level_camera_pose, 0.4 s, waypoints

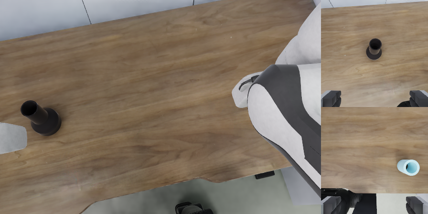R 233 552 215, 0 100 -2, 98 1 22, 78. L -333 553 125, 3 97 23, 100 -5 7, 78. Camera 835, 0 94 33, 100 0 0
R558638304500600498598501522078 L417638281503597523600495507078

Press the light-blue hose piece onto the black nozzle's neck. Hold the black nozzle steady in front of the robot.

R586660311501600499597499522078 L411660292522577559597489478078
